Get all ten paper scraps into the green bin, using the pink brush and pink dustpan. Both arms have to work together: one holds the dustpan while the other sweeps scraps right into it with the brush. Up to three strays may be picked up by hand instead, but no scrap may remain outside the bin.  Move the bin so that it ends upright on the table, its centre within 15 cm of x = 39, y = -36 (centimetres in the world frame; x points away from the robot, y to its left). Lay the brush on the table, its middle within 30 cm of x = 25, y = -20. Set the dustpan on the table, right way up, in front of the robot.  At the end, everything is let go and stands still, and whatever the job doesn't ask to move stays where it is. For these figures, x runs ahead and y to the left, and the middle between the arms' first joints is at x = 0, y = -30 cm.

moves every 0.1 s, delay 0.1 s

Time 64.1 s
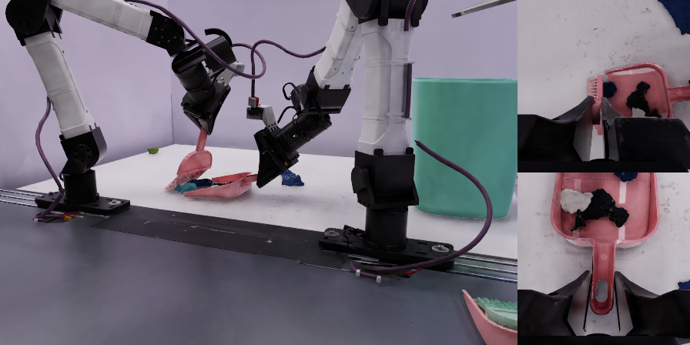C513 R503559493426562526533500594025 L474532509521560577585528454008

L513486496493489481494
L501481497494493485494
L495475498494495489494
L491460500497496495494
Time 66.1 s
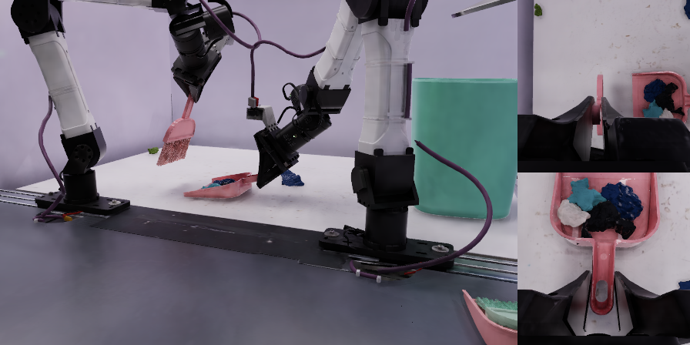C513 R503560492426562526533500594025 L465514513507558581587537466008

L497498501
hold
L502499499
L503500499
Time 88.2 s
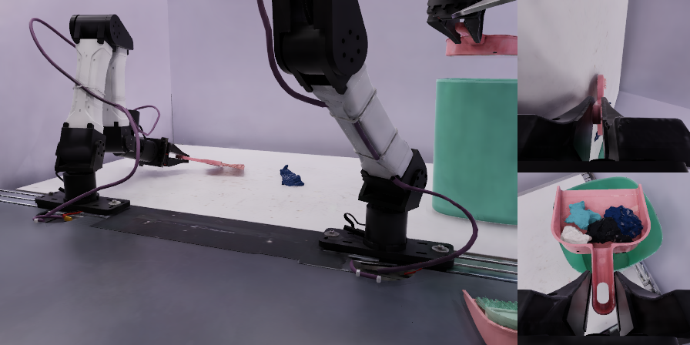C513 R594484453567544559566500425025 L450560560557530577517405525008

hold
R500498500
R500498500
R500498501
R500498501
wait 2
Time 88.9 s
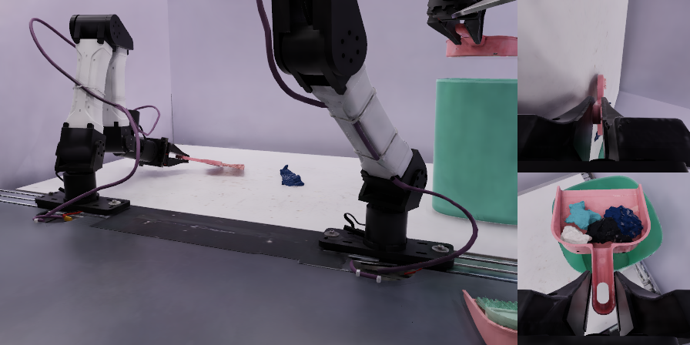C513 R594485453567544559566500425025 L450560560557530577517405525008

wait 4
R500503498495500503490
R500507496491501506490
R501508496482500511490
R502509495475500515490
R505509499471499519490
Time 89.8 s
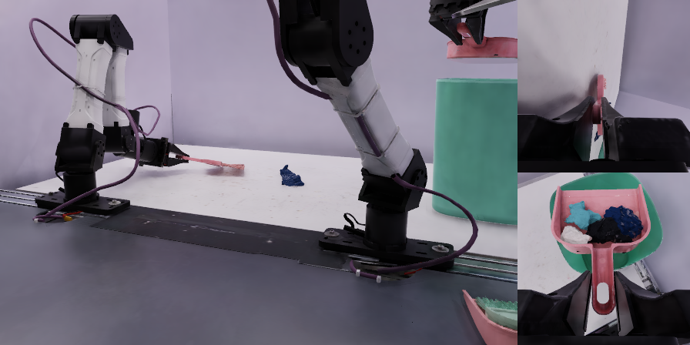C513 R595484454565551556566499425025 L450560560557530577517405525008

R507513501468499522490
R507519502471498522490
R506522502474497522490
R503528498478497521490
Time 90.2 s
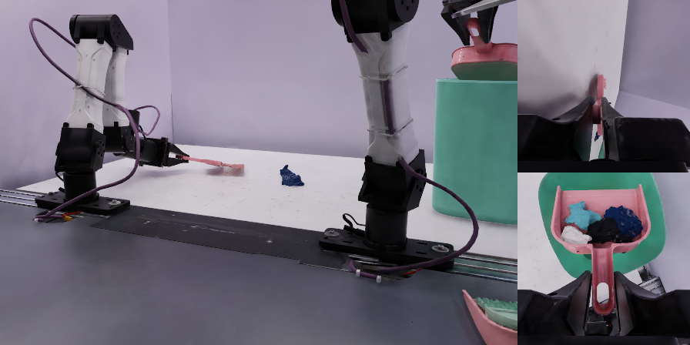C513 R601485459554572544568494427025 L450560560557530577517405525008

R500525495482498519490
R499525495485498518490
R500524496487499517490
R499519495489499514490
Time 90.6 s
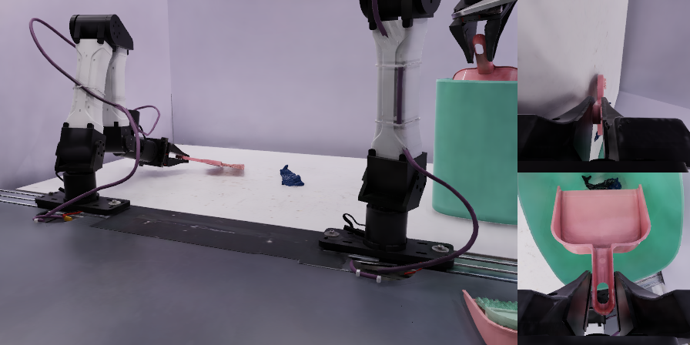C513 R605493463539587531571493430025 L450560560557530577517405525008

R497514495492499512490
R493507492494499508490
R491502490496499506490
R490500490496499505490
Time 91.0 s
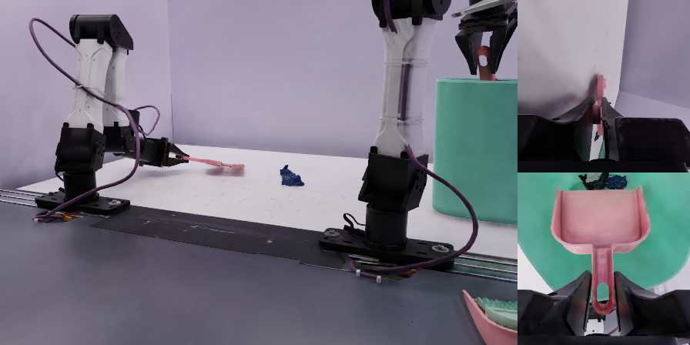C513 R608499465531592524571494430025 L450560560557530577517405525008

R490499490496499505490
R490499490496499504490
R491500490496499505490
R491502491496500505490
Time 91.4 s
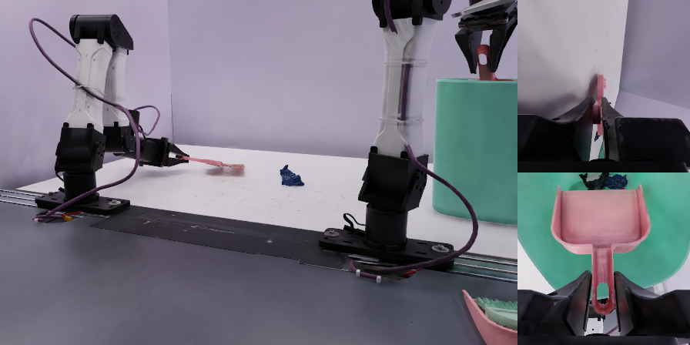C513 R608498464531592524572494431025 L450560560557530577517405525008

R493502493497500504490
R495502495498500502490
R497501498
hold
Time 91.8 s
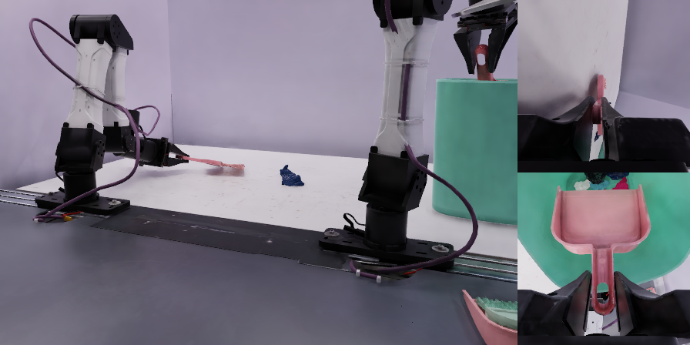C513 R606499462527594521572495431025 L450560560557530577517405525008

hold
hold
hold
R499496499502502497490 L500500500500500500540
R498491497503504495490 L500500500500500500540
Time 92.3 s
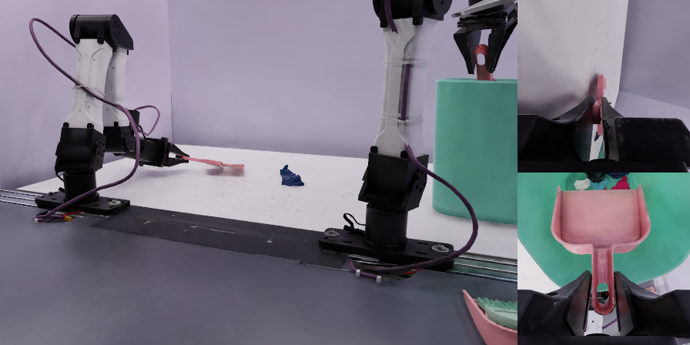C513 R606499462527594521572495431025 L450560560557530577517405525008

R493480494505512490490 L500502500499500500538
R490470492507521484490 L500503499498500501506
R488460496510524477490 L499508498494500503500
R488454501513525472490 L499511497491500504500
